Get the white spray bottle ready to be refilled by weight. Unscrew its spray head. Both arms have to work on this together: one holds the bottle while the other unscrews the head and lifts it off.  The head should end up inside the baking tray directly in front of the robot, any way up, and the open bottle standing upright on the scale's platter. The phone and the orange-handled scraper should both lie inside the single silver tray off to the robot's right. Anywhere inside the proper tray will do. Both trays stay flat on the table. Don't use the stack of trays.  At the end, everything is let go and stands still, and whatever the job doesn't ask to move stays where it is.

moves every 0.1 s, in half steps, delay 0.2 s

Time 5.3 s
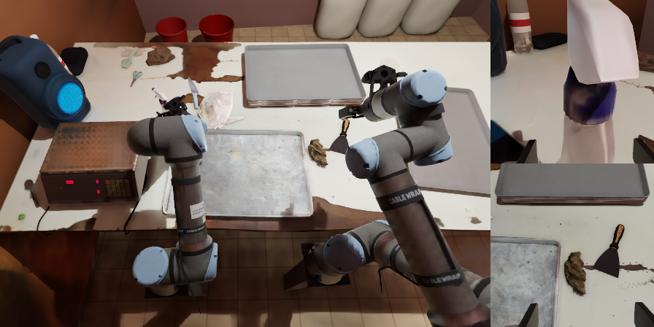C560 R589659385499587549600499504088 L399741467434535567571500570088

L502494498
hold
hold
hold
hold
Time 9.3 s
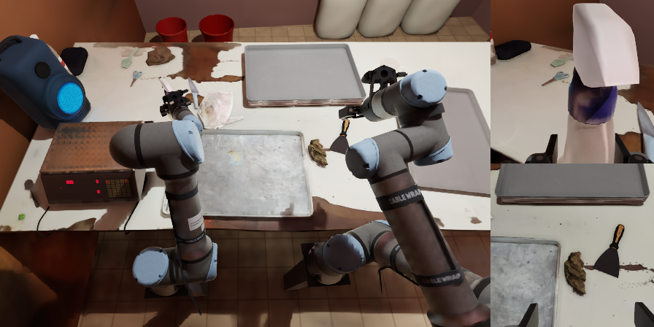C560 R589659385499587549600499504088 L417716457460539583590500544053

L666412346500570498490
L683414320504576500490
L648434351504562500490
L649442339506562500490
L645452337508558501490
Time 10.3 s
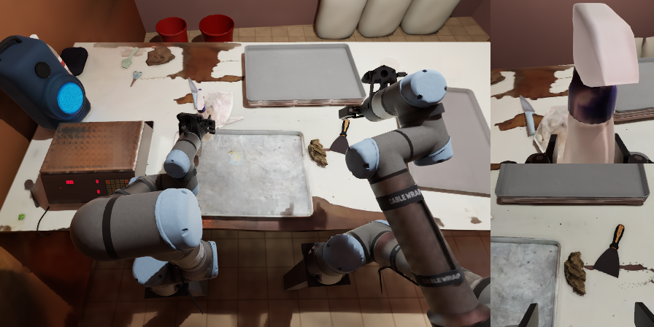C560 R589659385499587549600499504088 L462695412520536591598499479053

L520498475502508500490
L511500489
L504500494
L504500498
hold
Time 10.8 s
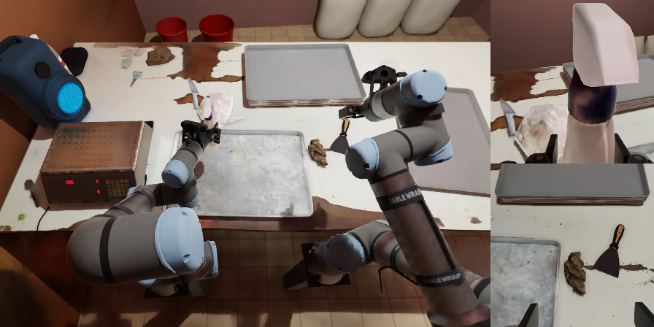C560 R589659385499587549600499504088 L466695407525535590596499473053

hold
hold
hold
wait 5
R492496505
R466488519496500504500
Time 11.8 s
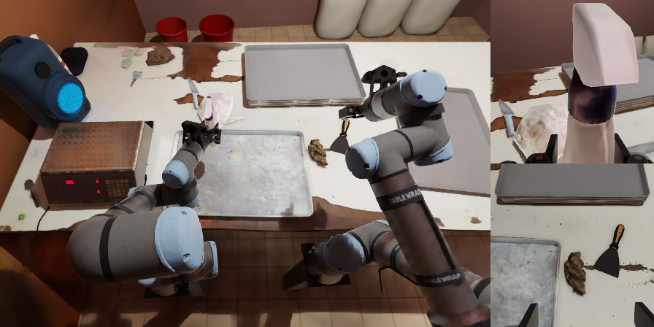C560 R589659385499587549600499504088 L467695406526534590596500473053

R429476541489500507500
R379462565481502513500
R323454584473502514500
R270452598467504515500
R307462577473504512500
R269468576469506512500
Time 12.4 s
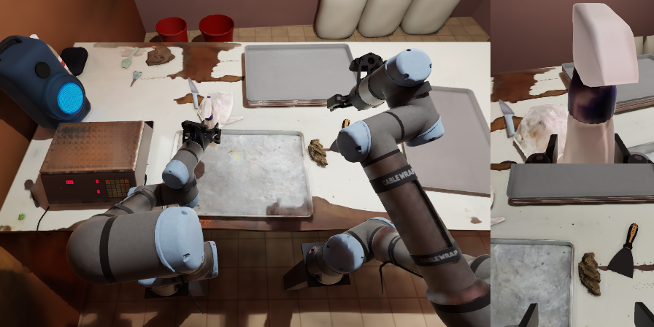C560 R576655392495590543600504503088 L467695407526534590596500473053

R232478567465508509500
R279486551471506506500
R238496542466508503500
R207510525464510499500
R262512516470508498500
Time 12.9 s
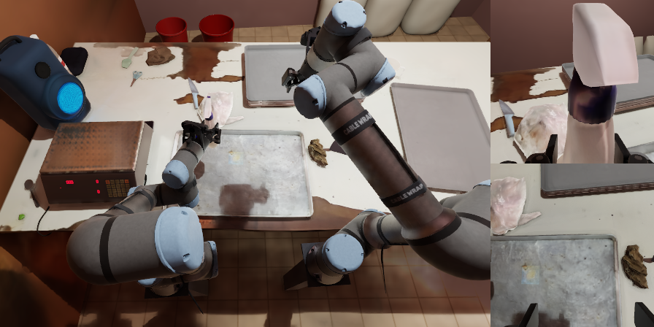C560 R538650404491596526599510498088 L467695407526534590596500473053

R235526497470510496500
R225538479471510492500
R281534477477508492500
R274542462477510490500
R289548451479510490500
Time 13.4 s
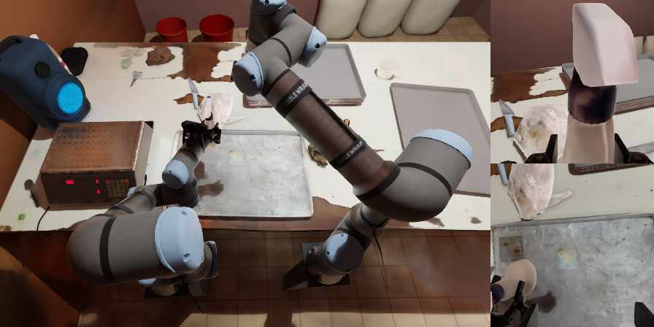C560 R498653405493599511599507492088 L467695407526534590596500473053

R306548447481510488500
R343542452485508491500
R394530466490504493500
R438518477494502496500
R467510487
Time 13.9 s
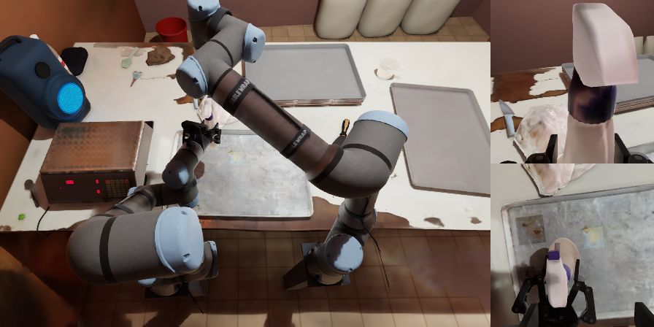C560 R470660399499600501599501487088 L467695407526534590596500473053

R483506493
R492504497
R494502498
hold
hold
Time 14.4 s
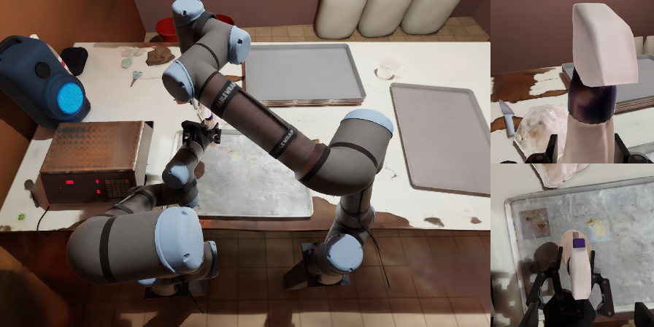C560 R466661397500600500599500486088 L467695407526534590596500473053

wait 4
R501526512500496500500
R501576532500488500500
R503602542500484500500
R503592538500486500500
R504568528500490500500
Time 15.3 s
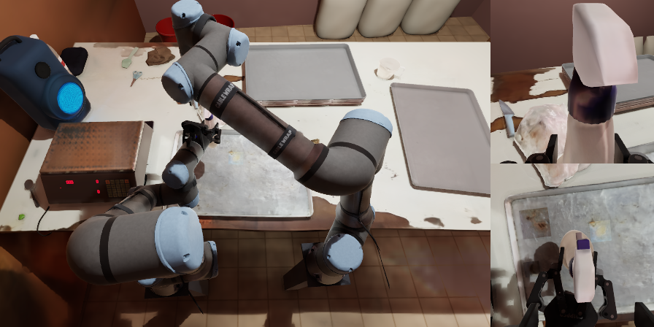C560 R466666399500600500599500489088 L467695407526534590596500473053

R503540516
R503522510
R502510506
R502506504
R502504502
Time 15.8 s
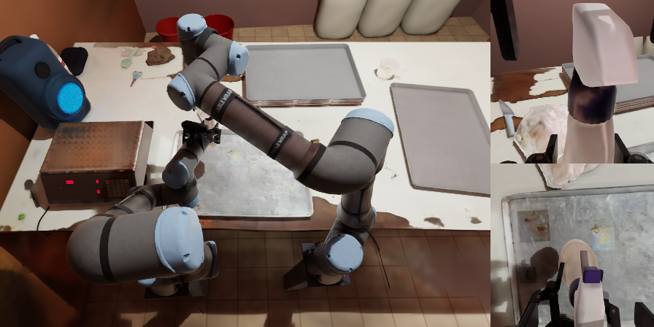C560 R466674402500600500600500493088 L467695406526534590596500473053

hold
hold
hold
hold
hold
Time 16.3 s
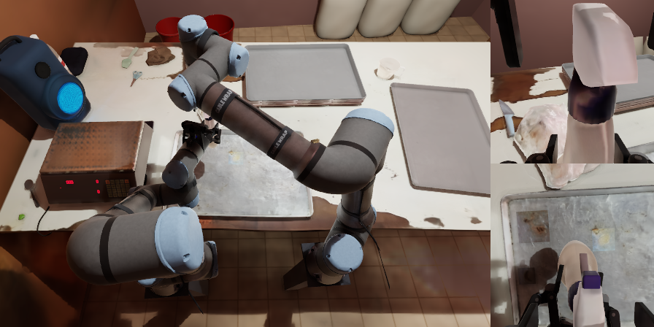C560 R466675403500600500600500493088 L467695406526534590596500473053

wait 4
R500496500500500500460
R500496500500500500460
R500498500500500500460
hold
R498500500500500500460
R498500500500500500460
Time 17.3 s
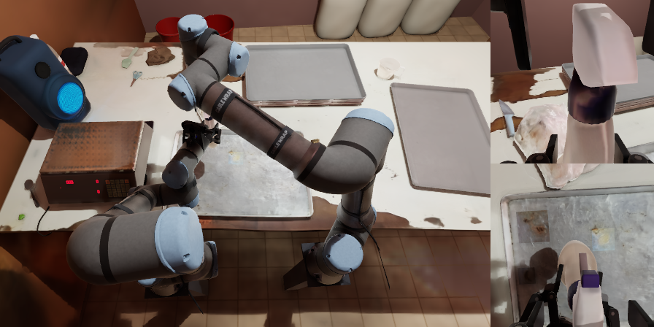C560 R466674403500600500600500493063 L467695406526534590596500473053

R498500500500500500460
R500502500500500500460
R500502500500500500460
R500502500500500500470
R500500500500500500477
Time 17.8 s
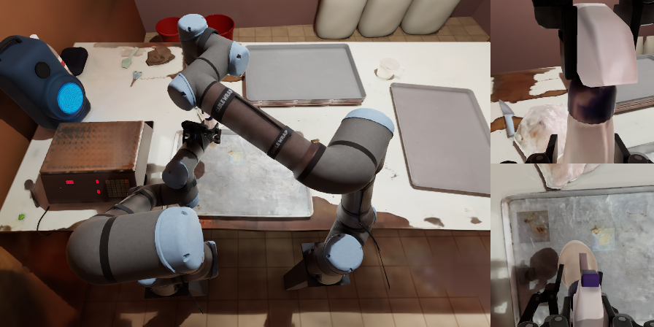C560 R466674403500600500600500493024 L467695406526534590596500473053

R500498500500500500477
R500498500500454500477
R500498500500406500490
R500498500500362500490
R500500500500334500490
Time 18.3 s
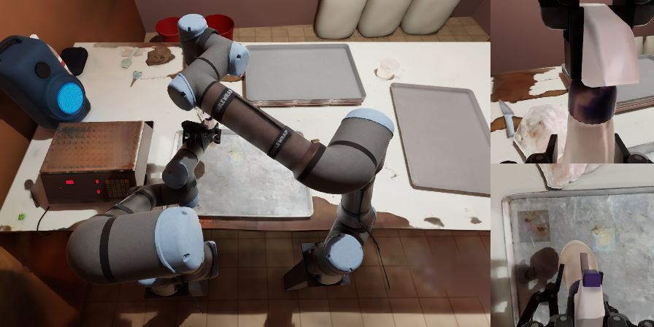C560 R466674403500600500600500502023 L467695406526534590596500473053

R502500500500318500478
R502500500500310500479
R502496500500334500478
R502494500500360500490
R502494500500354500490
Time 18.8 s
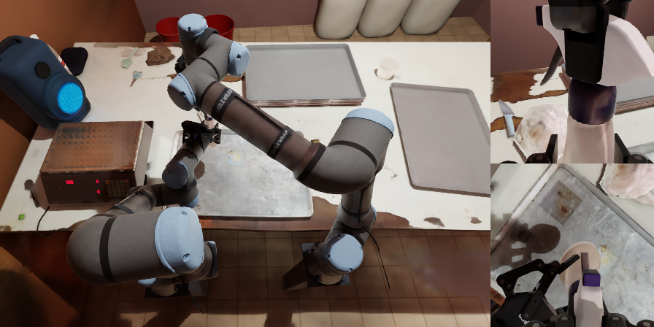C560 R465674402500600500565500576022 L467695406526534590596500473052

R502494500500344500490
R502492502500364498490
R502488502500388498490
R502490502500426498490
R502492502500456500490
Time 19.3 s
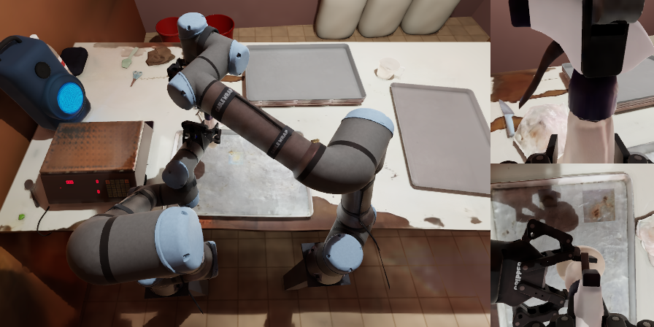C560 R465673402500600500495500600022 L467695406526535590596500473052

R502496502500476500490
R502498500500488500490
hold
hold
hold
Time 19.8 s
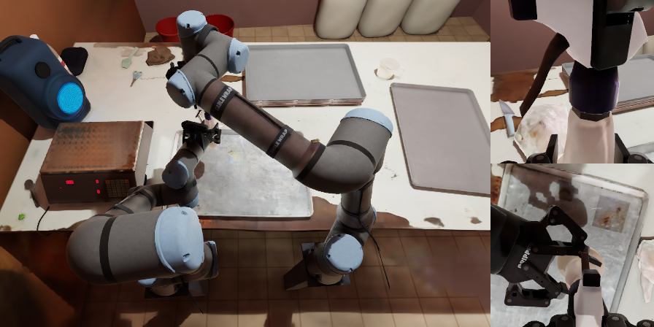C560 R465672402500600500476500597022 L467695407525535590596500473052

hold
R502490500
R502480500
R502470502
R500464502
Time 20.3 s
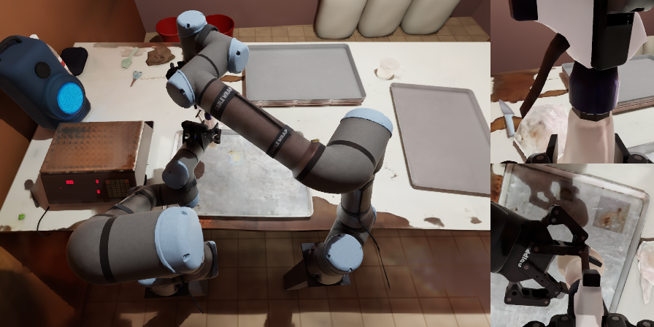C560 R465671402500600500475500597022 L467695406526534590596500473052

R500462502
R500462502
R498470502
R498480500
R498490500
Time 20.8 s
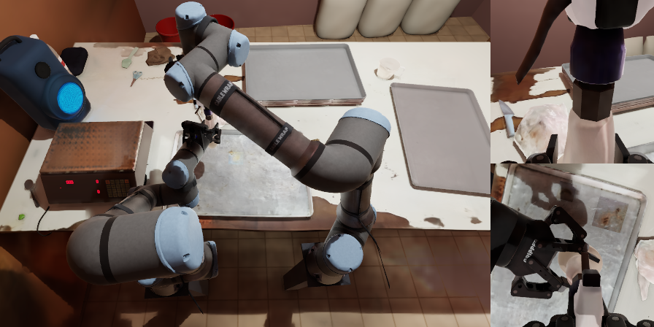C560 R466665402500600500475500597022 L467695406526534590596500473052

R498496500
hold
hold
hold
L486500505500496500490
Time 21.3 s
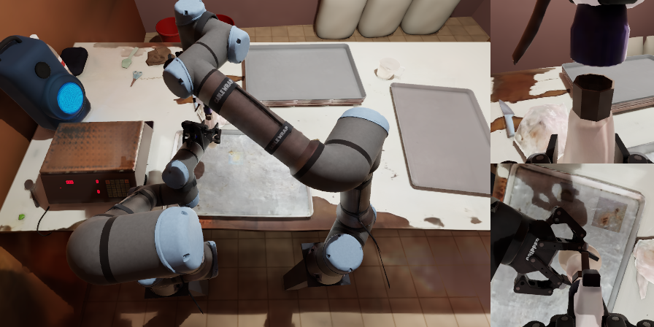C560 R466664402500600500475500597022 L467695407525534590596500473052

L446498522500488500490
L386496545500474500490
L312496568500460500490
L235494580500444500490
L274496563500452500490
L219496554500442500490
L289496534500456500490
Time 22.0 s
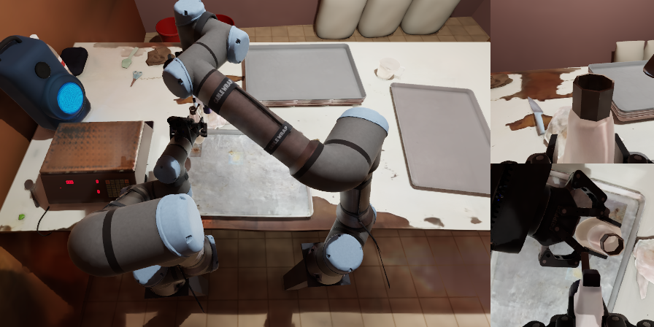C560 R465664402500600500475500597022 L447694414512534593599500488052

L225496523500444500490
L288498512500458500490
L220496494500444500490
L282498491500456500490
L216498466500444500490
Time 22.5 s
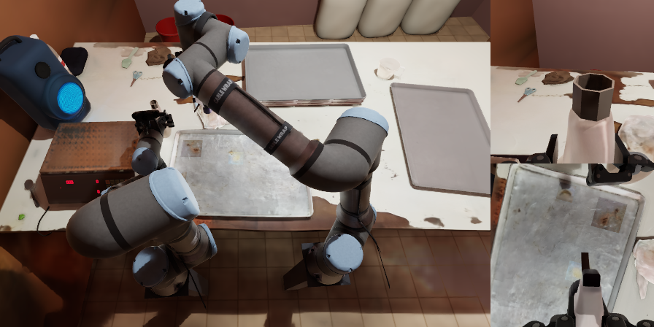C560 R465664402500600500475500597022 L407694419484535593599500517052

L282498467500456500490
L226498436500446500490
L292498446500458500490
L248498416500448500490
L230500391500444500490
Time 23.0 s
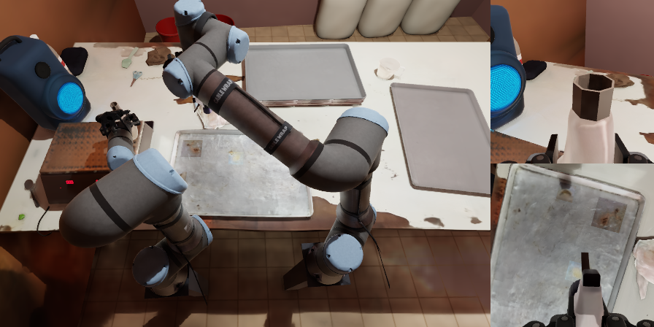C560 R465664402500600500475500597022 L373693415463535586592500539052

L281500405500454500490
L282500391500454500490
L310500393500458500490
L347500408500466500490
L393500431500476500490
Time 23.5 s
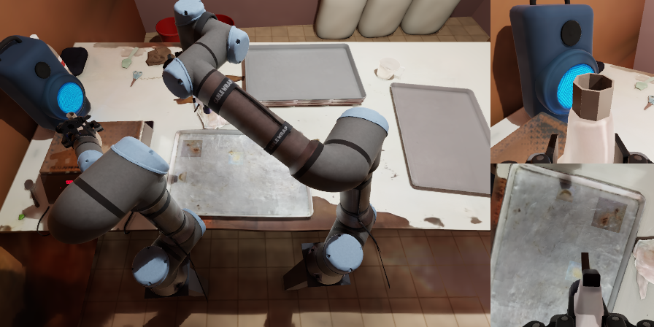C560 R465664402500600500475500597022 L334693400441535573578500563052

L435500457500486500490
L466500477500492500490
L483500489
L492500495
L496500498
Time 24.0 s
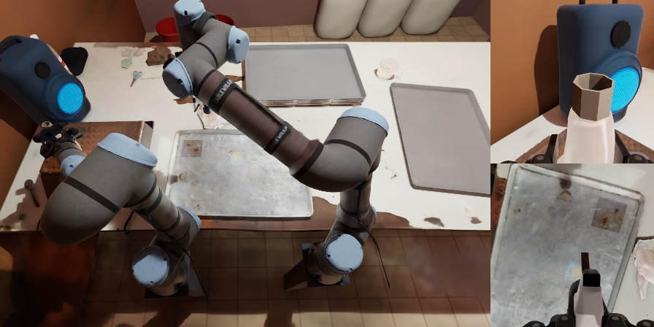C560 R465664402500600500475500597022 L321693392434535566571500571052

hold
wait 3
L500514502
L500538502
L502548500
L502544500
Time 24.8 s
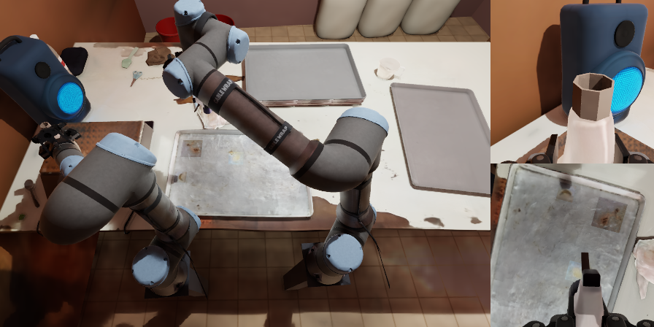C560 R465664402500600500475500597022 L320694391433534566570500571052

L504532500
L504520500
L504510500
L502506500
hold
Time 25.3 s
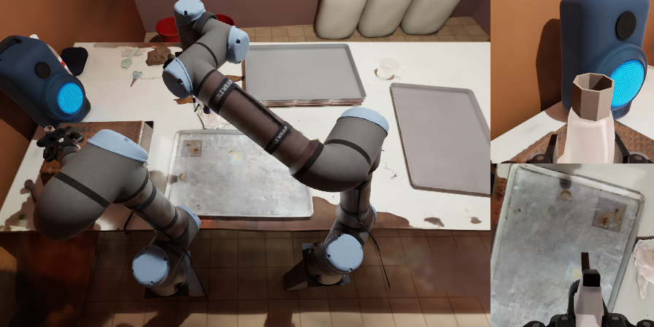C560 R465664402500600500475500597022 L321699391433534566570500571052

hold
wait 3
R502506502500502500490
R501526508500508500490
R505556516500516500490
R510594527500528500490
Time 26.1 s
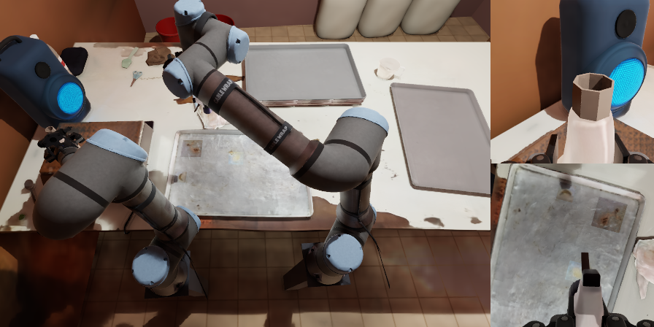C560 R465664402500600500475500597022 L321699391433535566570500571052

R519632534500538500490
R531668537500548500490
R547700536500556500490
R566726529500564500490
R587744519500568500490
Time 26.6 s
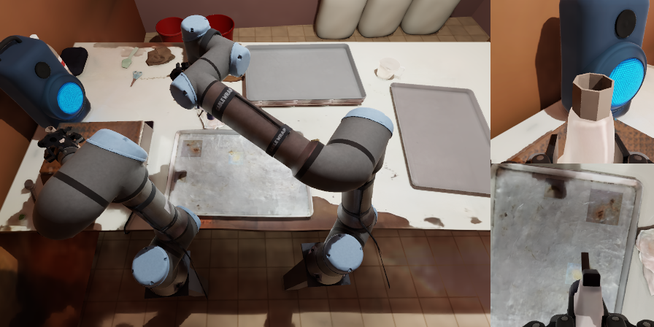C560 R467679406501600500490501600022 L321699391433535566570500571052

R573692510500554500490
R591696497500556500490
R606700484500558500490
R625712472500562500490
R642716459500566500490
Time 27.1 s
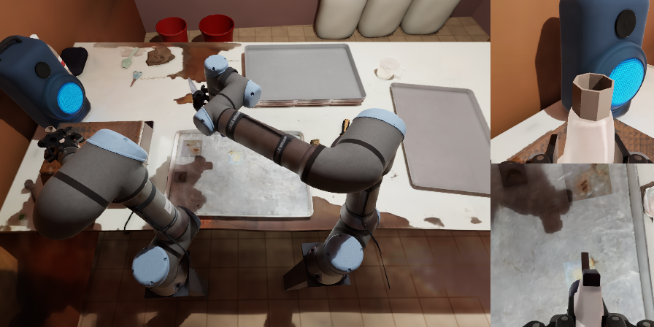C560 R478712409501600499522500598022 L321699391433535566570500571052

R613664463500550500490
R616650455500548500490
R612634451500544500490
R612624447500544500490
R602608450500538500490
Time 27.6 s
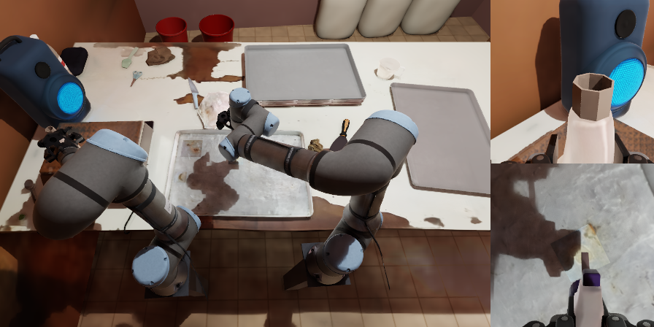C560 R498742403500600499551500586022 L321699391433535566570500571052

R580582458500530500490
R554554472500520500490
R531532482500512500490
R517516491500506500490
R508508497
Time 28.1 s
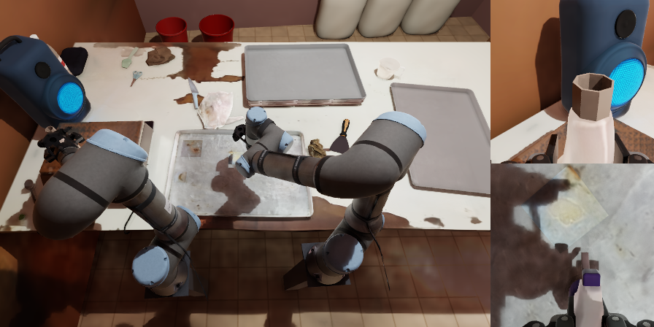C560 R510754397500600499564500577022 L321699391433535566570500571052

R504504498
hold
hold
hold
R500498500500500502540 L500498500500500498536
R500496500500500500540 L500498500500500498536
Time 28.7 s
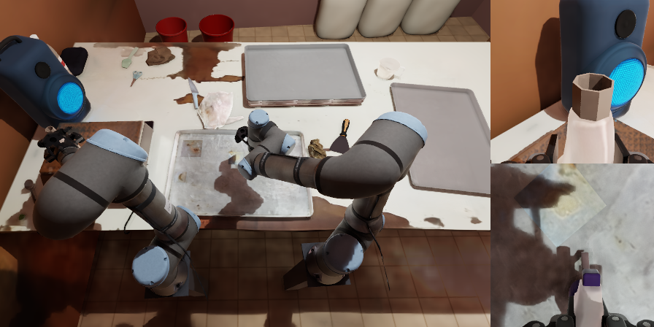C560 R511756397500600499565500576022 L321699391433535566570500571052

R500496500500500500540 L500496500500500498536
R500494500500500500540 L500496500500500500536
R500488500500500500540 L502486498496502498533
R500480500500500500540 L504478496492506495515
R498474500500500500530 L506468494491508491500
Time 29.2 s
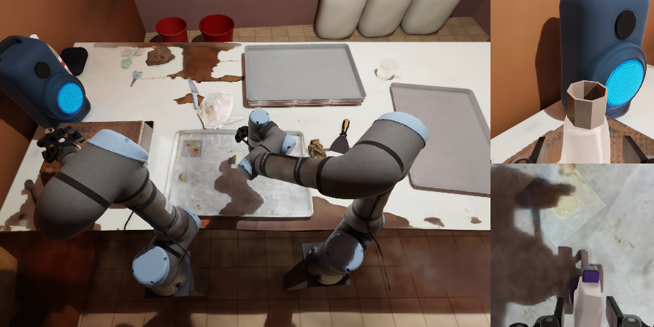C560 R511756397500600499566500576050 L321699391434535566570500571080

R498470502500500500526 L509464493487510491500
R498468502500500500525 L511460493487510489500
R498466500500500500515 L511460493485512489500
R498464500 L511458493485512489500
R498464500 L511458491485512489500
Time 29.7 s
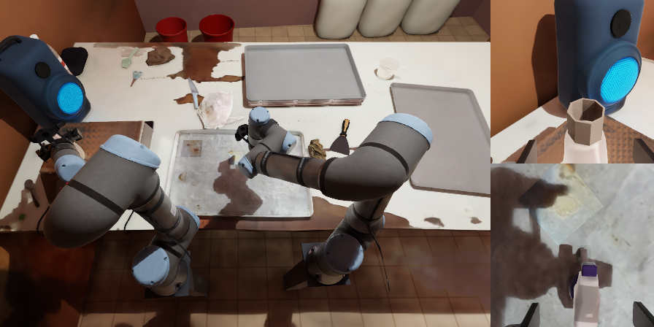C560 R511752397500600499566500575088 L322694391438542567573501568088

R500464500 L511458491485512489500
R500466502500504500500 L511458491485512489500
R500466502500506500500 L511458491485512489500
R502466502500510500500 L509458493485510489500
R504466502500514500500 L509458493485510489500
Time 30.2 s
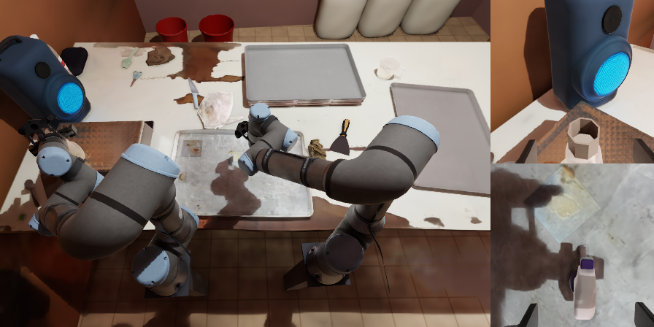C560 R511747397500600499566501575088 L323688389444550567577501564088

R504464502500516500500 L509456493485510489500
R506464502500520500500 L511456491485512489500
R506464502500522500500 L511456491485512487500
R506466504500524500500 L511458491485512487500
R506466504500524500500 L511458491485512487500
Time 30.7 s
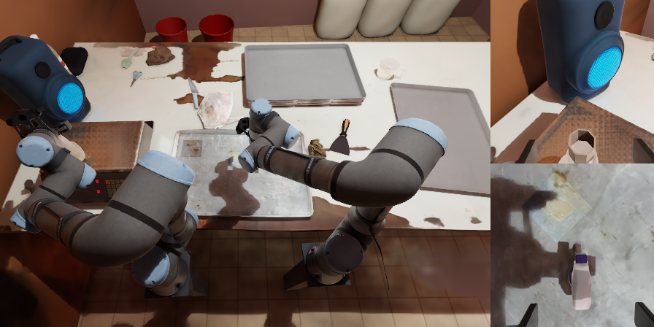C560 R512742397500600499572501569088 L325681388452559565581501559088

R506466504500526500500 L511458491485512489500
R508466505500526500500 L511458491485512489500
R508466503500526500500 L511458493487512489500
R508466503500526500500 L509458493487512489500
R506474502500518500500 L506468494489508491500
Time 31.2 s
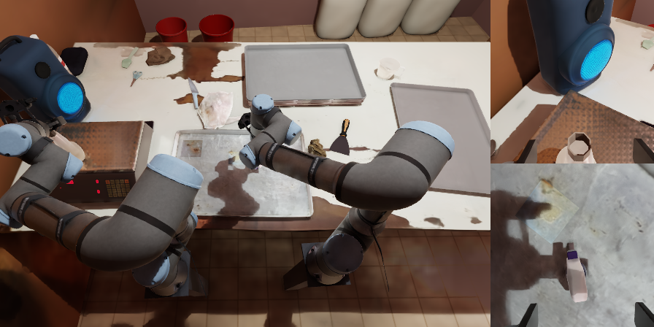C560 R513737397500600499581501559088 L326674387460567563584500554088

R504482502500512500500 L504478496492506493500
R502488502500506500500 L502488498496502496500
R500494502 L502494498
R500496500
hold
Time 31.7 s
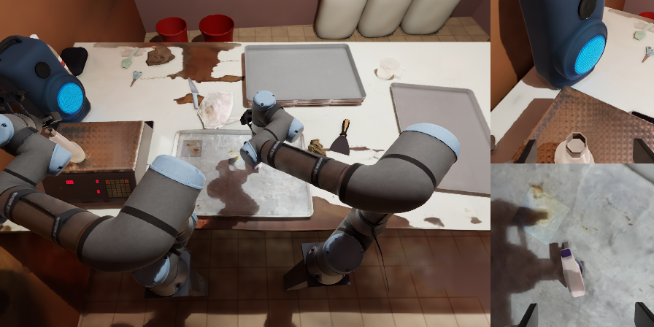C560 R514734398500600499585501553088 L327670386465571561586499551088

hold
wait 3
R505500510500502500500
R525502536500510500500
R558504575500522500500
R603508618500536498500
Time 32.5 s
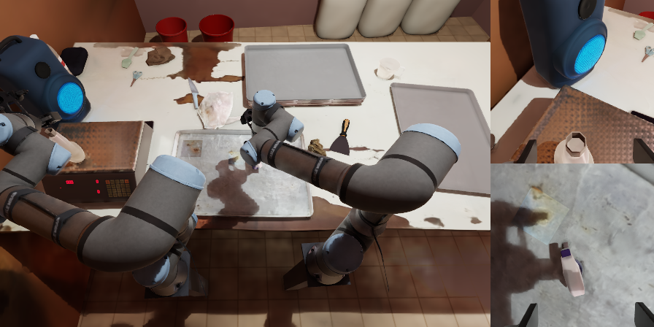C560 R515733398499600500585501552088 L327670386465571561586499551088

R654512660500550498500
R708518691500562500500
R677516654500552500500
R720522662500558500500
R668518613498542500500
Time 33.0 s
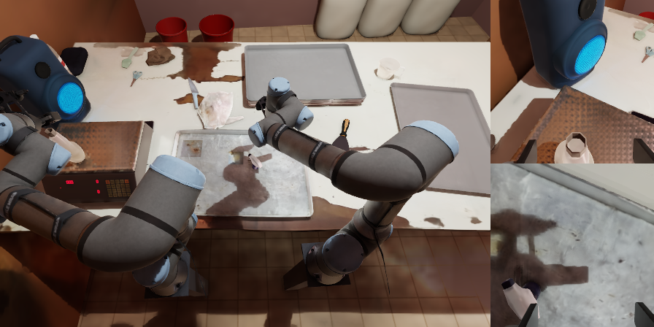C560 R534734420500600500595500532088 L327670386465571561586499551088

R719524625498552500500
R771530629498560500500
R731526602500550500500
R775534598500556500500
R707528566500542500500
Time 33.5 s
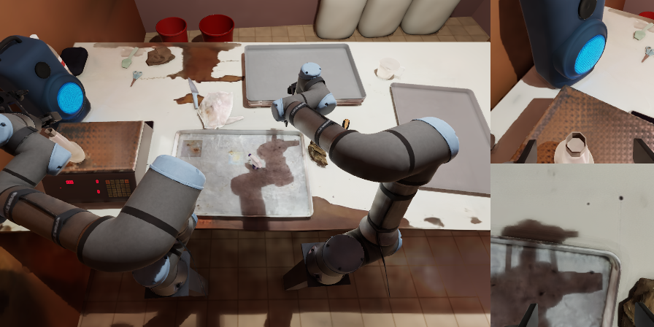C560 R567737439500600500600500505088 L327670386465571561586499551088

R744534559500548500500
R769538547500550500500
R720532533498542500500
R727532522498542500500
R704530510498536500500
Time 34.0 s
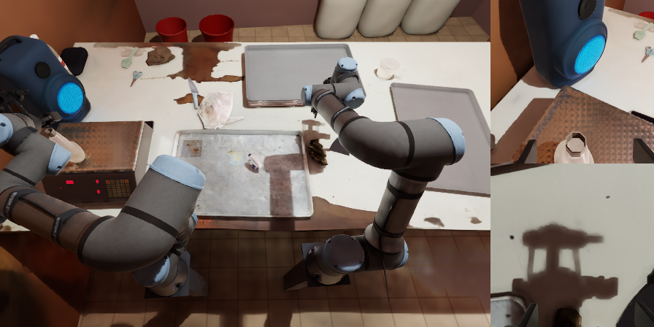C560 R603741450499600500598501480088 L327670386465571561586499551088

R668526503500530500500
R620520499500522500500
R574514498500514500500
R540510499500508500500
R520508502
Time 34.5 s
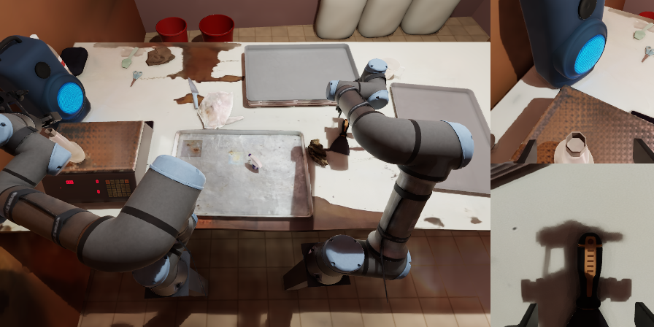C560 R628745451499600500594500465088 L327670386465571561586499551088

R510506501
R504504500
hold
hold
hold
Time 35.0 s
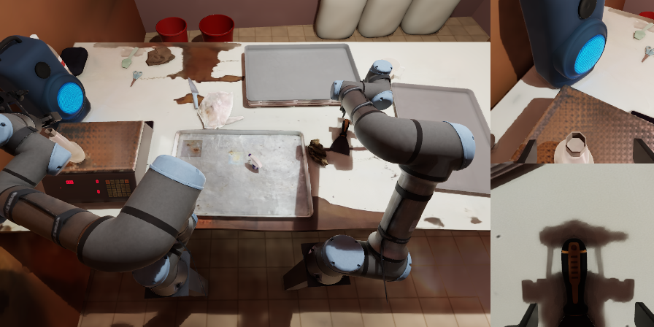C560 R631745451499600500593501463088 L327670386465571561586499551088

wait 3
R492536501500498500500
R484604501500496500500
R480638498500494500500
R482624497
R486588497
R492552497
R496526498
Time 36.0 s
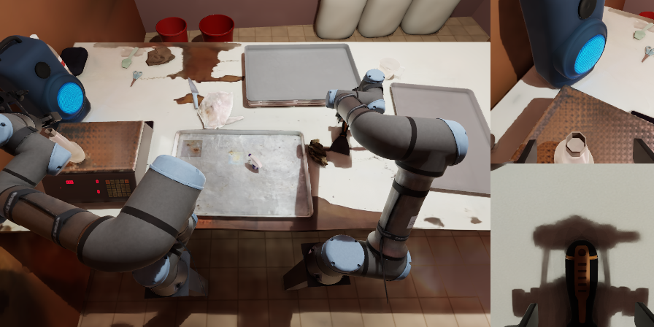C560 R629760451499600500594501465088 L327670386465571561586499551088

R498514498
R500508498
R500504498
hold
hold
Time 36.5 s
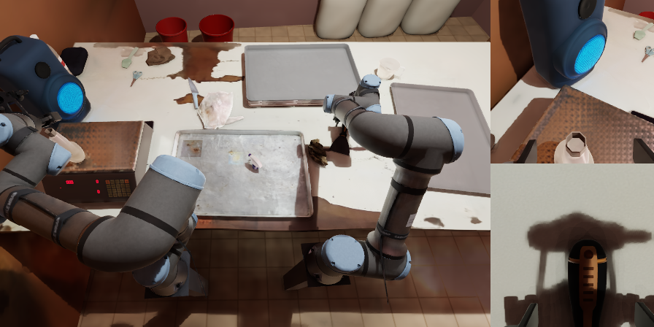C560 R628763451499600500594501465088 L327670386465571561586499551088

hold
hold
R502498502500500500460
R502498502500500500460
R502498502500500500460
R500498502
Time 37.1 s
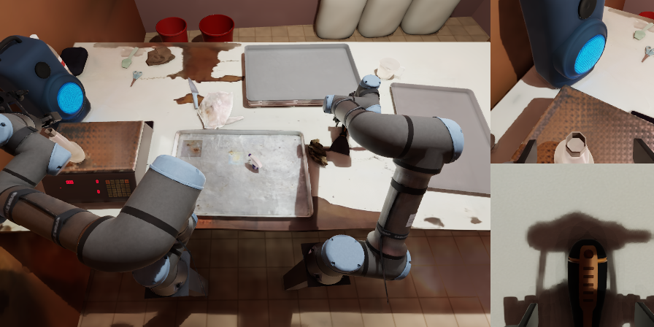C560 R628763451499600500594501466088 L327670386465571561586499551088

R500498500500500500460
R500500500500500500460
R500500500500500500460
R500500500500500500460
R500500500500500500460
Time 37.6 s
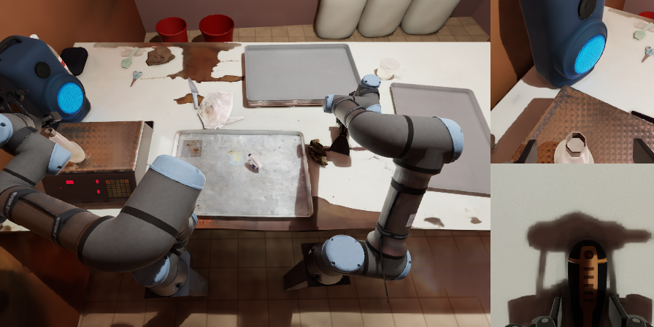C560 R628763451499600500594501466046 L327670386465571561586499551088

R500500500500500500470
R500490500500500500470
R500478500500500500470
R500466500
R500456500
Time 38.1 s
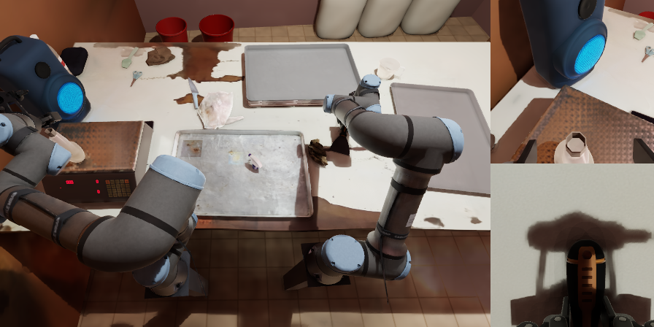C560 R628763451499600500594500466031 L327670386465571561586499551088

R500450500
R500450500
R500448500
R500448502
R500460502
